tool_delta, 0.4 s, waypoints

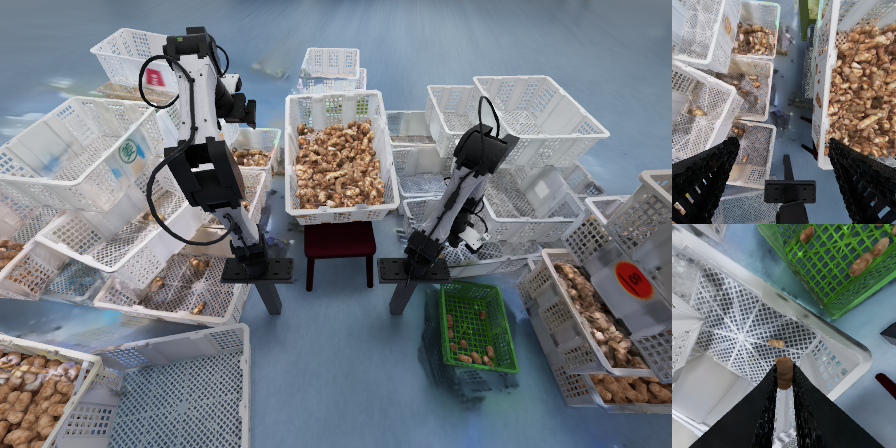R 436 823 569, 22 97 -6, -78 14 -62, 17. L -270 419 680, 2 88 47, 100 -2 1, 94. Camera 1039, 1 78 62, 100 -1 0

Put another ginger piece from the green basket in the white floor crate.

R415446568497514480495 L500500500
